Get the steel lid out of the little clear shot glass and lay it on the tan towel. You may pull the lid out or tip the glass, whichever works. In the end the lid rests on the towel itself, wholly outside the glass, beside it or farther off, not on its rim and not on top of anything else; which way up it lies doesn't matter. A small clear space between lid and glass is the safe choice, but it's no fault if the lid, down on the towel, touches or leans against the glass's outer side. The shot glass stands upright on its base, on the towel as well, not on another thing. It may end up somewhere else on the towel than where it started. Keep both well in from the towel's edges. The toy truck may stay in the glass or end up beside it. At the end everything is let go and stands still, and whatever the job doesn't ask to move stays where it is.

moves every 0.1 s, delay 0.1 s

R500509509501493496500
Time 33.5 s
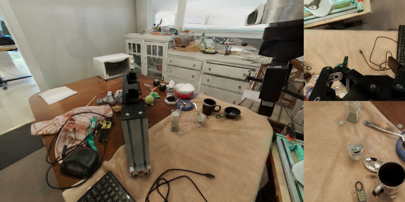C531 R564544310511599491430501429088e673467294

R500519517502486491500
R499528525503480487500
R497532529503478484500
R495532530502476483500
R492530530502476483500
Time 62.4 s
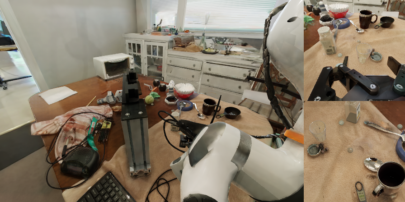C531 R546602344532544584593501464087e595480314

hold
hold
hold
hold
hold
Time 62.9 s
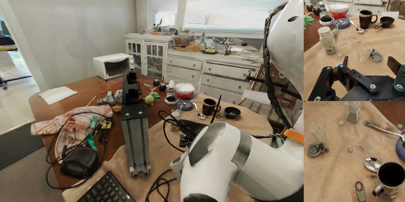C531 R546602344532544584593501464087e595480314

done
